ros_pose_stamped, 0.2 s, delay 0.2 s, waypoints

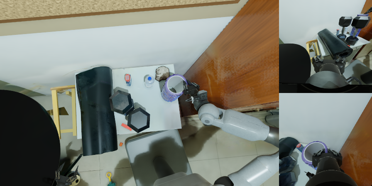R 576 -264 323, 74 -2 -67, -2 -100 1, 14. L 298 562 187, 69 -43 -59, -53 -85 0, 89. Camera 404 78 1421, 16 -5 -99, -30 -95 0
right_pose: {position: {x: 0.5765, y: -0.2644, z: 0.3231}, orientation: {x: 0.914, y: -0.006, z: 0.405, w: 0.006}}
right_gripper: {position: 0.0144}
left_pose: {position: {x: 0.2981, y: 0.5623, z: 0.1871}, orientation: {x: 0.857, y: -0.243, z: 0.437, w: 0.125}}
left_gripper: {position: 0.0894}

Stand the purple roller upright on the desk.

right_pose: {position: {x: 0.5765, y: -0.2644, z: 0.3211}, orientation: {x: 0.915, y: -0.006, z: 0.403, w: 0.005}}
right_gripper: {position: 0.0457}
left_pose: {position: {x: 0.3017, y: 0.5402, z: 0.1871}, orientation: {x: 0.857, y: -0.243, z: 0.437, w: 0.125}}
